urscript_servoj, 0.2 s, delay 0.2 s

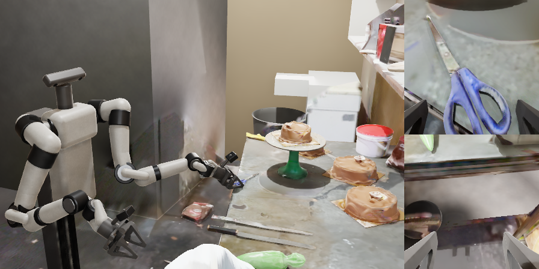R joints 12 27 13 -139 23 59 -11, 559 -232 84, 84 22 -49, 25 -97 0, 59. L joints -5 -26 45 -109 -25 42 3, 533 477 12, 52 67 -52, 78 -62 -1, 80. Torso joints 640. Base. Camera 1318 -1092 871, -49 80 -34, 85 53 0
servoj([0.2066, 0.4741, 0.2203, -2.4297, 0.4096, 1.0377, -0.1947]) # right
rq_move(87) # right
servoj([-0.0803, -0.4515, 0.7796, -1.9099, -0.4288, 0.7268, 0.0454]) # left
rq_move(27) # left
set_torso([0.640])
set_base([0.000, 0.000, 0.0000])

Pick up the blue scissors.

rq_move(84) # right
servoj([-0.0823, -0.4517, 0.7825, -1.8931, -0.4266, 0.6939, 0.0456]) # left
rq_move(22) # left
set_base([0.000, 0.000, 0.0004])
